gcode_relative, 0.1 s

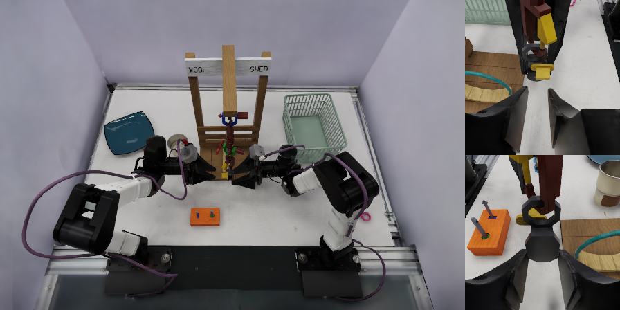R 256 -4 101, -4 100 -8, 100 3 -4, 33. L 248 73 147, 7 -99 -12, -99 -8 7, 23. Camera -165 14 956, 51 -1 -86, 0 -100 1

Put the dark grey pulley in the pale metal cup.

T1 G91 G1 X0.0 Y0.0 Z0.0 A0.0 B0.0 C0.0 S0.0
T2 G91 G1 X0.5 Y-0.3 Z0.7 A0.0 B0.0 C0.0 S23.9
